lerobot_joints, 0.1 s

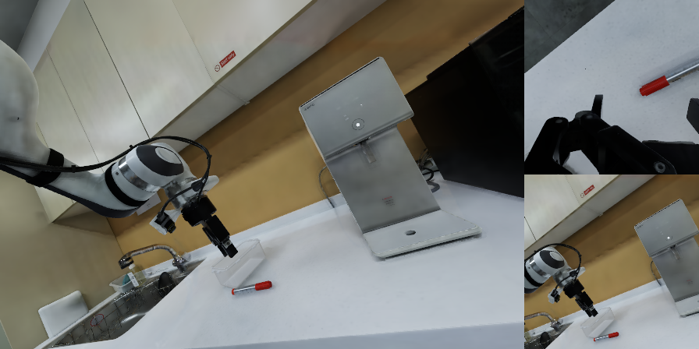R joints -7 -7 17 -134 -12 126 55, 481 54 140, 1 -21 -98, 61 77 -16, 82. Camera 137 -256 274, 93 36 3, 34 -83 -45
{"j1.pos": -6.6, "j2.pos": -7.2, "j3.pos": 17.5, "j4.pos": -133.8, "j5.pos": -11.7, "j6.pos": 126.1, "j7.pos": 54.9, "grip.pos": 93}

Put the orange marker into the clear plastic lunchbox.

{"j1.pos": -7.8, "j2.pos": -1.5, "j3.pos": 17.5, "j4.pos": -130.2, "j5.pos": -8.2, "j6.pos": 127.6, "j7.pos": 72.1, "grip.pos": 93}
